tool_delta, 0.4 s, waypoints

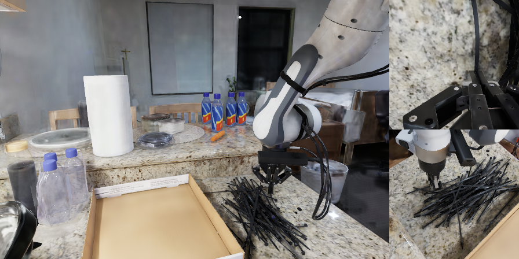R 252 401 715, 1 100 9, -99 0 14, 4. Camera 417, 0 25 97, 100 2 0

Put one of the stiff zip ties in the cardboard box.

R497500432501508500496
